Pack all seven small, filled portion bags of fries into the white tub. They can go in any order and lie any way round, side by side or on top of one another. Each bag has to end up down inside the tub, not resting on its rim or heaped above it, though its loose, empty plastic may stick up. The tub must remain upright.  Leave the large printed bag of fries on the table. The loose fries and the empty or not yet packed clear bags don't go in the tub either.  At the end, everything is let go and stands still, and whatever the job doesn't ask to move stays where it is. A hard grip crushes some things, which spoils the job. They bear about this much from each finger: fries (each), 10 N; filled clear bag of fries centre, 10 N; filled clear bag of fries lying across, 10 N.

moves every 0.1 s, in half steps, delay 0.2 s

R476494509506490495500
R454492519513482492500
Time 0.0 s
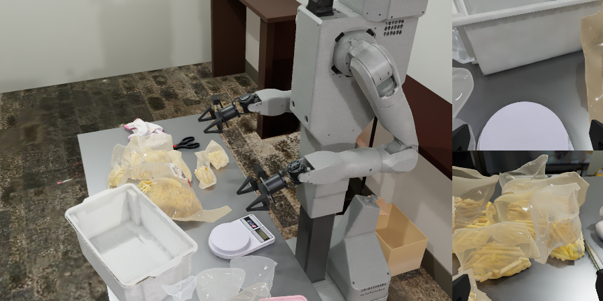C534 R476781706410535473472500596089e628775748 L514785587412537471469501595089e663774643 E500555

R430482535519478493500
R426476536521478494500
R434480532521474492500
R433480534522474490500
R433478540526472489500e377472612
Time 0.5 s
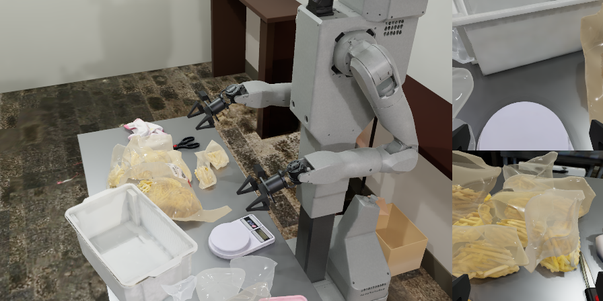C534 R465779710418544463455493589089e611777762 L514785587412537471469501595089e663774643 E500555

R432478544528472490500e368456622
R431472546533470489500e363438629
R431474552535466488500e355420635
R430470556540464485500e350400639
R431466560543462484500e345380642
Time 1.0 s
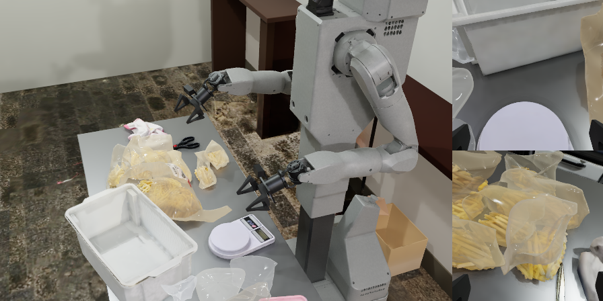C534 R453776717430556456438484577089e588772782 L514785587412537471469501595089e663774643 E500555

R431462566547462483500e343360642
R433460573550460482500e341340639
R435456580554458481500e343322635
R438452590556458482500e345308628
R442448597560458481500e350296619
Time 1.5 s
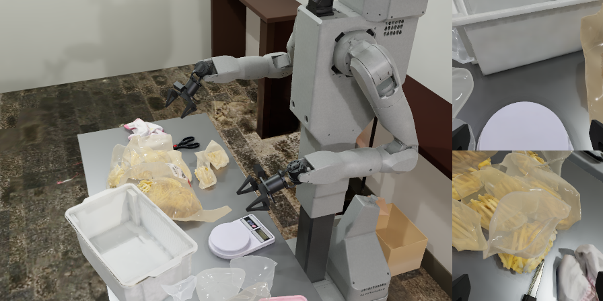C534 R446773721443568454424477560089e569758799 L514785587412537471469501595089e663774643 E500555

R446444607565456480500e358288606
R454438613567458479500e368288595
R459432623569458480500e381294580
R470426631571460480500e397302568
R479424636571462480500e415318557
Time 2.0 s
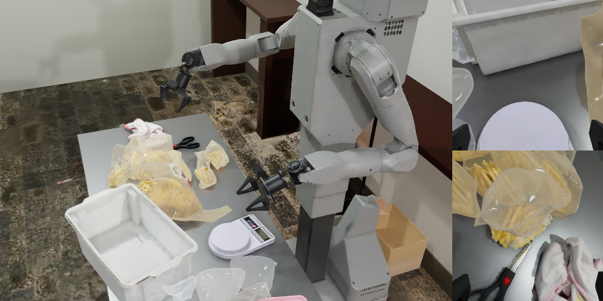C534 R442769727458582460411473538089e552738812 L514785587412537471469501595089e663774643 E500555

R494422641570464478500e432332550
R508420643570464476500e449348543
R524418644567468475500e468358542
R537416644564470476500e484368543
R550418635555474479500e503374545
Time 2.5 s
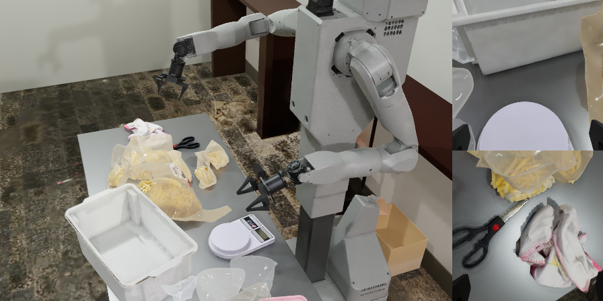C534 R441763739473594478404475511089e541718819 L514785587412537471469501595089e663774643 E500555

R555422620543480482500e519384546
R561436594529486486500e532394544
R558452570518492489500e539404537
R564476551509494490500
R562484544503496490500
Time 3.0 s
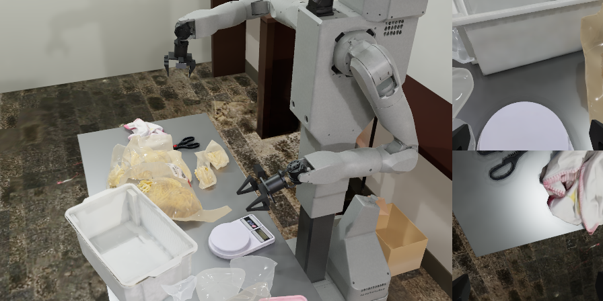C534 R452748761488599503401489490089e542695827 L514785587412537471469501595089e663774643 E500555

R562482542499498491500
R561482546499500491500
R542488534e539418510
R543488530495500496500e542418507
R530496518
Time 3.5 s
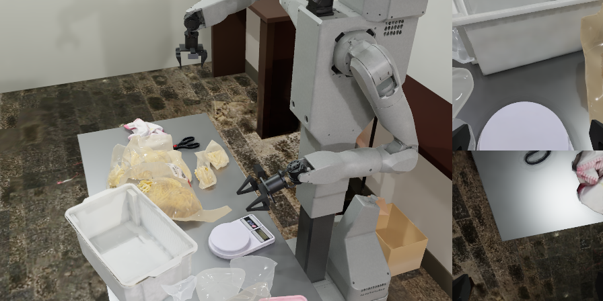C534 R465743770496600503401497488089e553672833 L514785587412537471469501595089e663774643 E500555

R545494524494500494500
R548484528487500496500
R560478537482500497500
R556474541482502498500
R556474536479502500500
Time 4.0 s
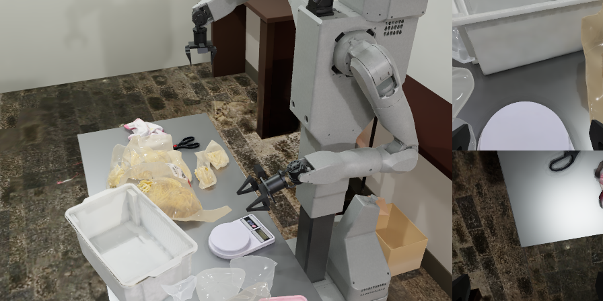C534 R477742775502600492401501488089e563656834 L514785587412537471469501595089e663774643 E500555

R533484521487502500500
R529488520487502500500
R531490514481502500500
R539496516480502498500
R519490514491502501500
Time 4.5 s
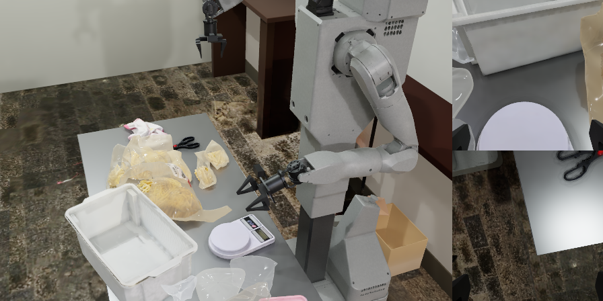C534 R488738782504597476401501489089e579643833 L514785587412537471469501595089e663774643 E500555

R512490508493502502500e521482494
R517498505489500501500
R520502508490500499500
R518502510492502500500
R511500505491502501500
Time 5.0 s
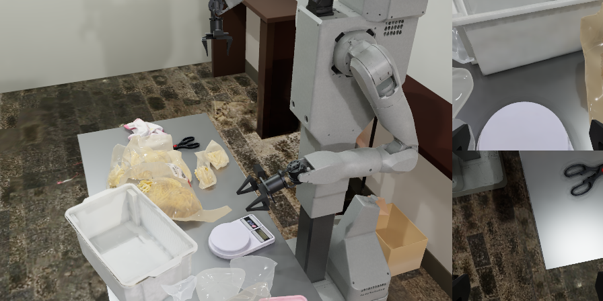C534 R495736785504594465401501490089e586639832 L514785587412537471469501595089e663774643 E500555

R509498505493502502500
R511500505494500500500
R511500504494500500500
R506502502
R502504501
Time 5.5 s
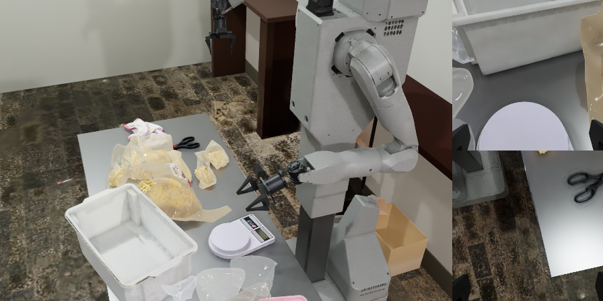C534 R498735786504591459400500490089e590638832 L514785587412537471469501595089e663774643 E500555

R498504499
R499504497
R499504497
R499504497
R501504498
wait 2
B505502505
B509505510
B513507514
B516509516
B518509516
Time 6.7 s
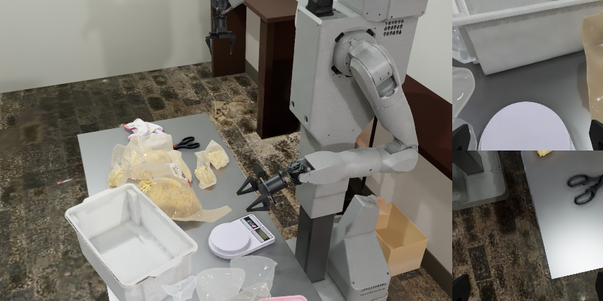C534 R497735786504591458400500490089e589638831 L514785586412537470469501595089e663774643 E500555

B518510516
B518510516
B518510516
B518510516
B518510516
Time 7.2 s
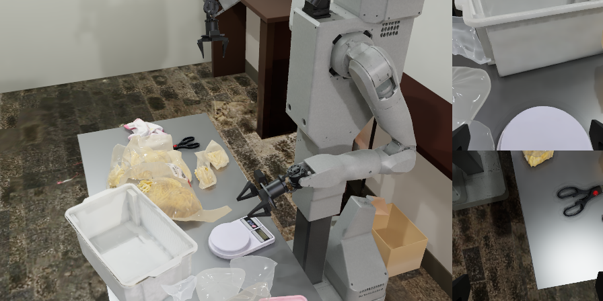C534 R488735777506591458401500486089e579638826 L514785578413537467465501594089e660774641 E500555

B518510515
B518510516
B518509516
B517509516
B517509516
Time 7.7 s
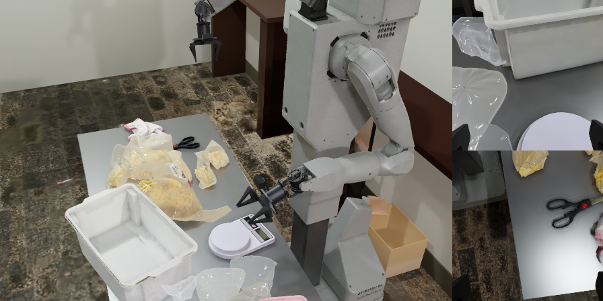C534 R480735767507591458402500482089e569638820 L515785570415537463461501592089e658774639 E500555

B517510516
B518510516
B518510516
B518510516
B518510516
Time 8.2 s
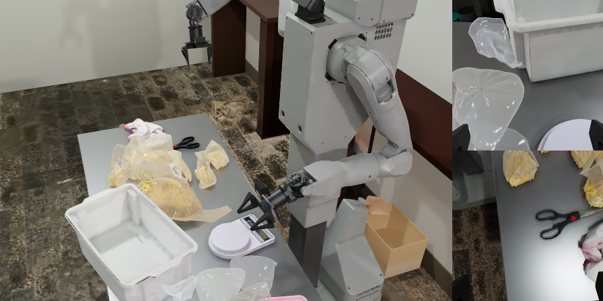C534 R473735758509591459403500478089e559638814 L515785562416537460457501590089e656774637 E500555

B518510516
B518510516
B518510516
B518509516
B518509516
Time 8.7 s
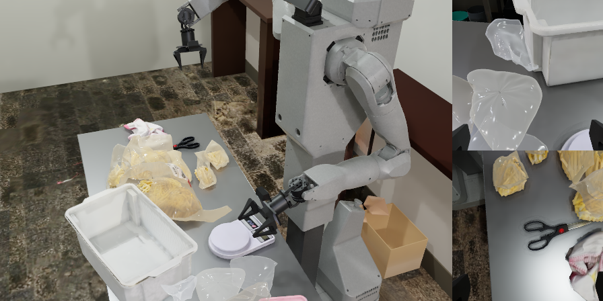C534 R465735747511591459404500474089e549638808 L516785553418537456453501588089e653774634 E500555

B518509516
B518510516
B518510516
B518510516
B518510516
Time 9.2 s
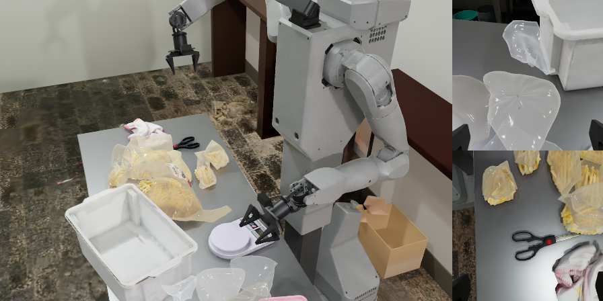C534 R459735737513591460405500470089e540638801 L518785545420537453449501586089e651774632 E500555

B518509516
B518509516
B518509516
B518510515
B518510516
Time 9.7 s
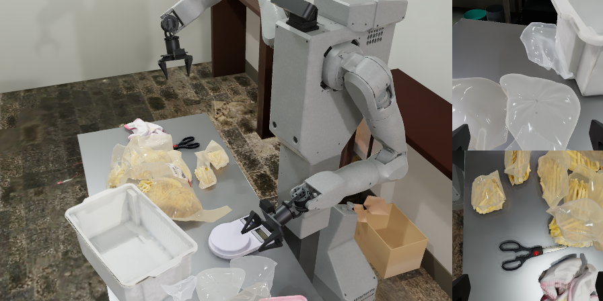C534 R452735726514591460406500466089e530638794 L519785537422537449446501584089e649774630 E500555

B518510516
B518510516
B518509516
B518509516
B518509516
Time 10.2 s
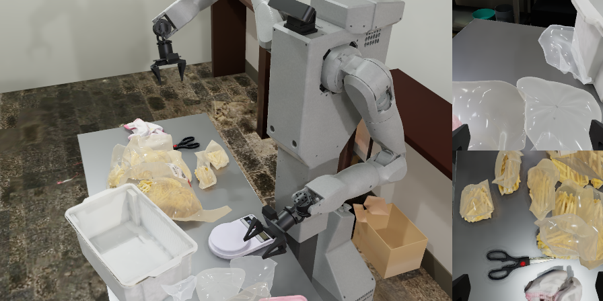C534 R446735715516591461408500462089e522638786 L521785529424537446442501582089e647774627 E500555

B518510516
B518510516
B518510516
B518510516
B514507511
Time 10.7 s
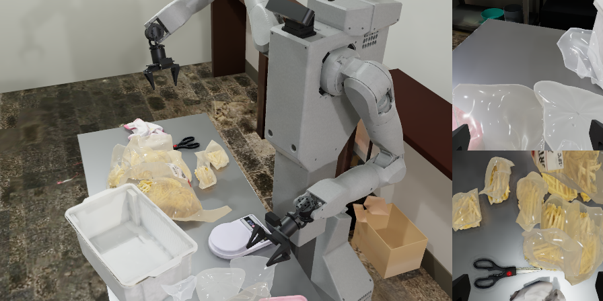C534 R441735704518591462409500458089e513638778 L523785522427537443439501579089e645774624 E500555

B509505506
B505502502
hold
hold
hold
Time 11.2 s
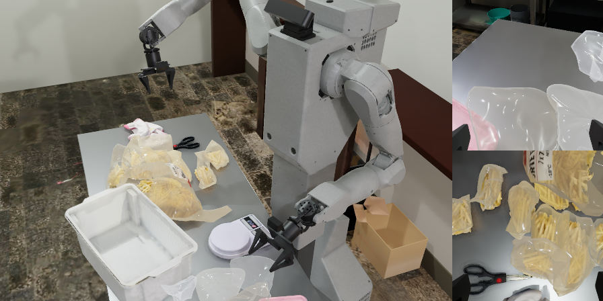C534 R438735697519591462410500455089e508638773 L525785517428537441437501578089e644774622 E498556

E291538
E291538
E323518
E395499
E464499
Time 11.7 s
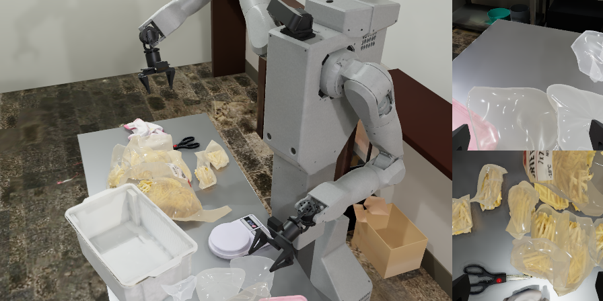C534 R438735697519591462410500455089e508638773 L525785517428537441437501578089e644774622 E477563

hold
hold
R516520495500500500491
R531540488500502500491
R547554485504502500496
R547554485
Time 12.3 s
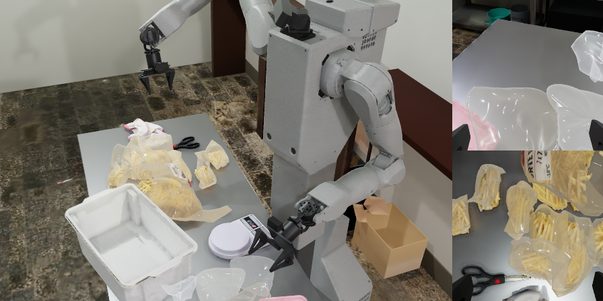C534 R439737697518591462410499456082e508638773 L525785517428537441437501578089e644774622 E458563

R545554485504500500500
R545556487506502500500
R547556483506502502500
R549556483506502502500
R547556485506504502500
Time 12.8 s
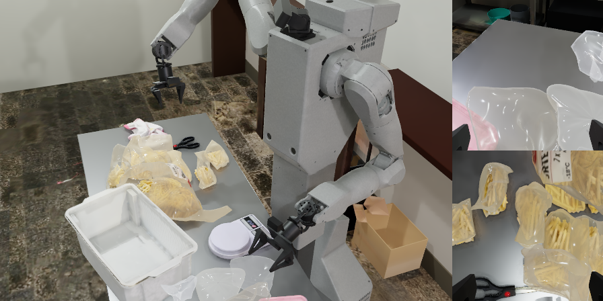C534 R449751694515592465409499458080e507639773 L525785517428537441437501578089e644774622 E458563

R547556483506504500500
R547556483508502500500e469510492
R545556483508502502500e465514490
R549560485506502500500
R547560483506502500500
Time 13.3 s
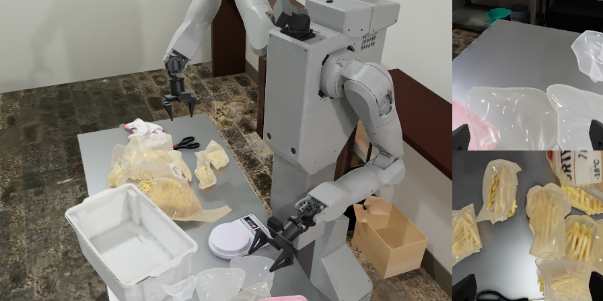C534 R459764690511595470407499462080e502641772 L525785517428537441437501578089e644774622 E458563

R543562484506502500500
R541562480506502500500
R539562480504502500500
R539562480504502500500
R537564480
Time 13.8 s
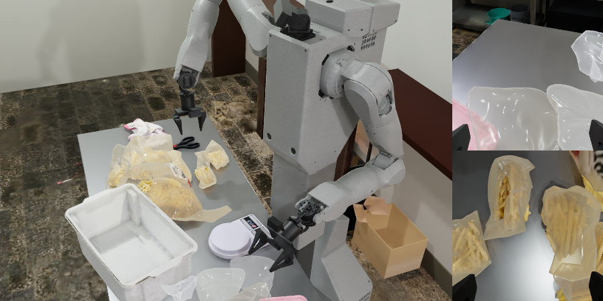C534 R467779687508596475406499465080e494649771 L525785517428537441437501578089e644774622 E458563

R533566480502500498500
R521542487
R513538489
R511540489
R510542491
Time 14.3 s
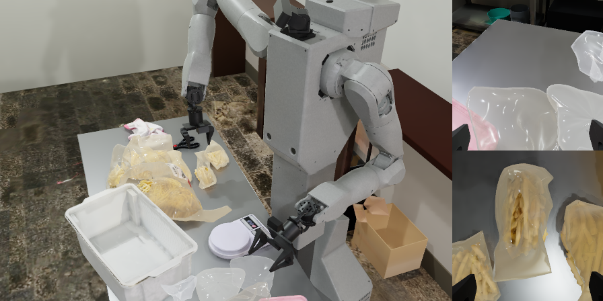C534 R475792683509597476406500466080e486661769 L525785517428537441437501578089e644774622 E458563

R516528491
R508522494
R502522496
R502524498
R506520494
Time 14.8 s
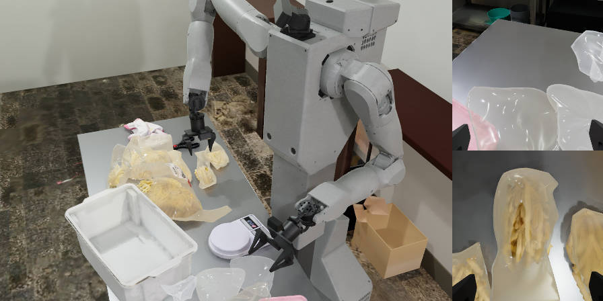C534 R476799681508597476406500466080e483667768 L525785517428537441437501578089e644774622 E458563

R506516496
R504518498
R504518498
R504516498
R502508498
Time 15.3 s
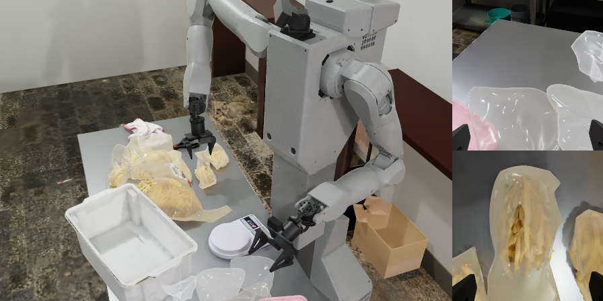C534 R476803681508597476406500466080e482671767 L525785517428537441437501578089e644774622 E458563

R502504500
hold
hold
R504524498
R508548494
R513562487502500500500
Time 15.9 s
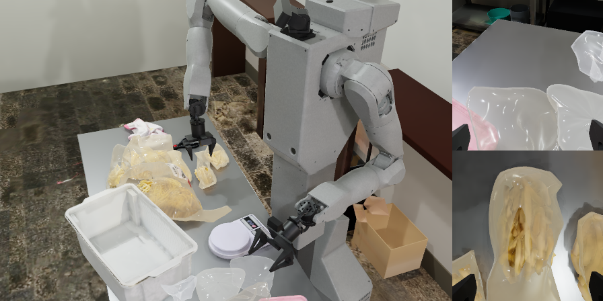C534 R476805680508597476406500466080e481674767 L525785517428537441437501578089e644774622 E458563

R517560485
R511538487
R506532492
R504532492
R502534496
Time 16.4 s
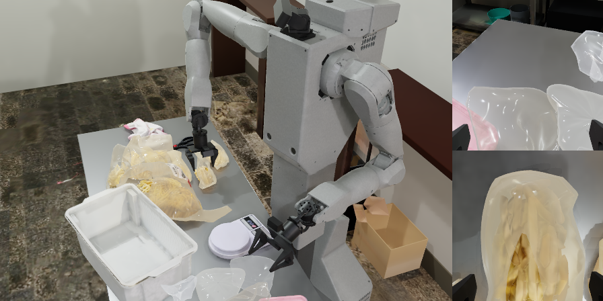C534 R479817677508597477406500466080e477684764 L525785517428537441437501578089e644774622 E458563

R506528496
R508522494
R504518494
R504518496
R504516496
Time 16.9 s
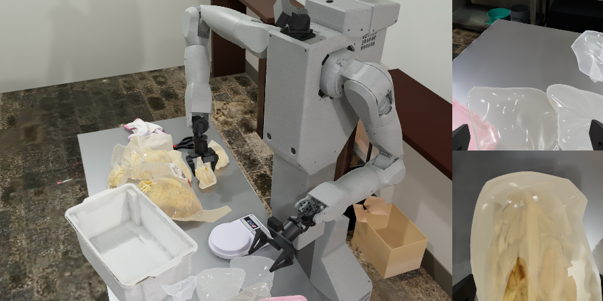C534 R479823677508597477406500466080e476689762 L525785517428537441437501578089e644774622 E458563

R504516498
R502514498
R502510498
R502504500
hold
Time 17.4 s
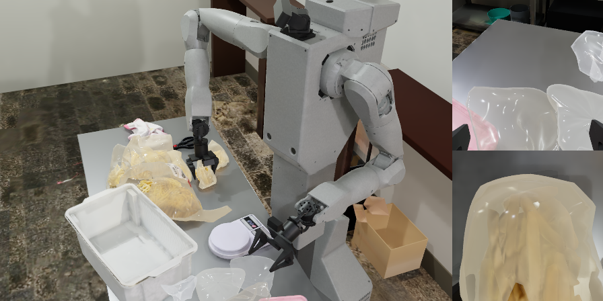C534 R479826676508597477406500466080e475692761 L525785517428537441437501578089e644774622 E458563

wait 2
R500502502500500500495
R500502502500500500495
R500500500500500500495
R500500500500500500495
R500500498500500500495
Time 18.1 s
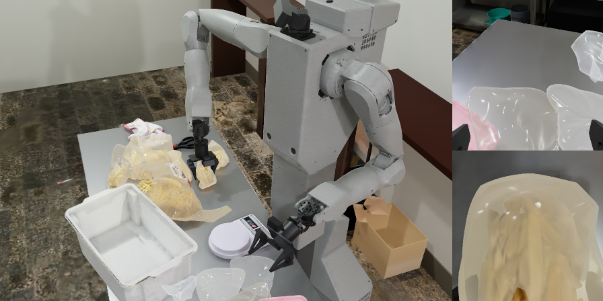C534 R479826676508597477406500466075e475693761 L525785517428537441437501578089e644774622 E458563

R500500498500500500495
R500500498500500500495
R500500500500500500495
R500500500500500500495
R500500500500500500495
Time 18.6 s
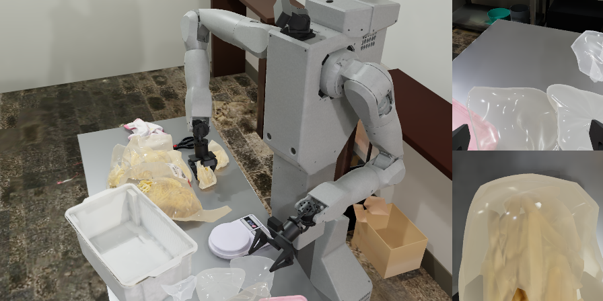C534 R479826676508597477406500466065e475693761 L525785517428537441437501578089e644774622 E458563

R500500500500500500495
R500500500500500500495
R500500500500500500495
R500500500500500500495
R500500500500500500508
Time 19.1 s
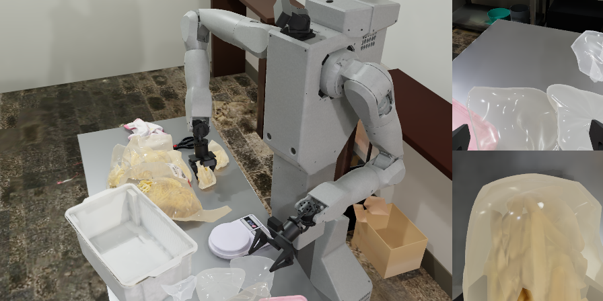C534 R479826676508597477406500466060e475693761 L525785517428537441437501578089e644774622 E458563

R500500498
R500462500
R500424500
R493390486500498500500
R469380482500498502500
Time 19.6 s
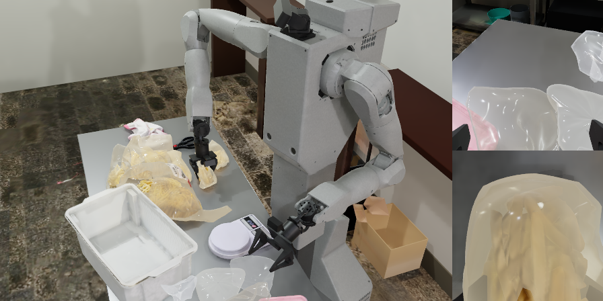C534 R481824675509597478406501466060e475691762 L525785517428537441437501578089e644774622 E458563

R457388454500496502500
R456400438500494498500
R454418436500494500500
R462432438498494498500
R482462465
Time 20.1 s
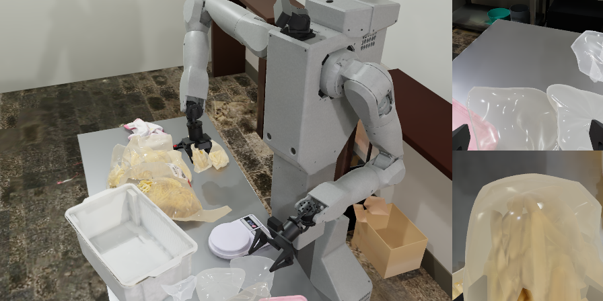C534 R474799668511597480407503463060e477679764 L525785517428537441437501578089e644774622 E458563

R493486484
hold
hold
hold
hold
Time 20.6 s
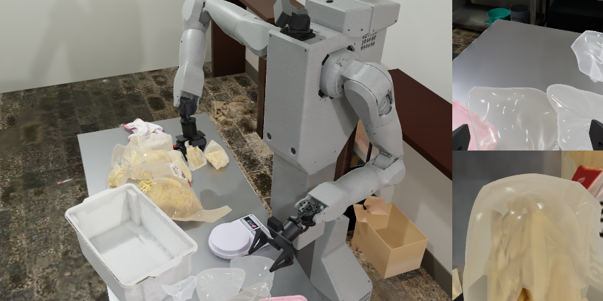C534 R470792662512597480408503461060e476681763 L525785517428537441437501578089e644774622 E458563

R489482479500498500500
R476464459500494498500
R463456440498492500500
R454460437496494500500
R458470438500494498500
R460474436500494498500
R456478432498492500500
